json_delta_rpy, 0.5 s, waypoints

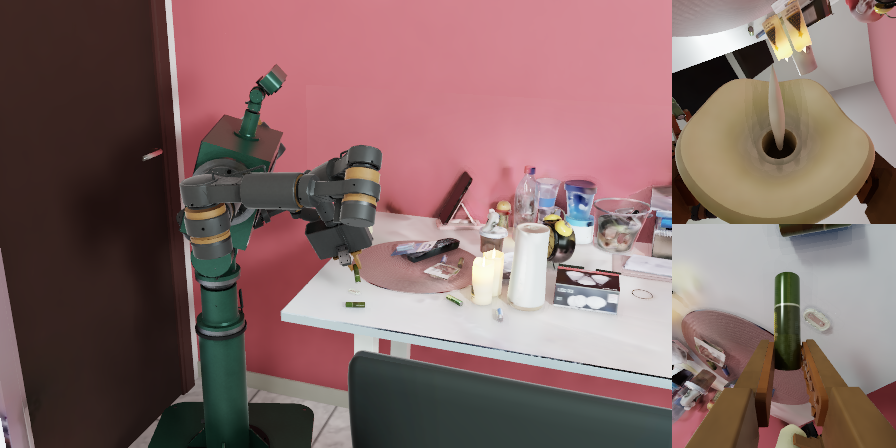R 378 -145 95, 37 30 -88, -93 15 -34, 13. L 403 94 109, 72 -69 9, 59 67 44, 52. Base. Camera 378 -1812 812, -3 94 -34, 100 3 0

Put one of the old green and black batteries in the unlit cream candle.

{"right": {"position": {"x": 61.6, "y": 80.3, "z": 52.7}, "rotation": {"roll": 29.2, "pitch": -7.0, "yaw": -13.3}, "grip": 0.13}, "left": {"position": {"x": 0.1, "y": -0.1, "z": -0.2}, "rotation": {"roll": 0.0, "pitch": 0.1, "yaw": 0.0}, "grip": 0.15}}
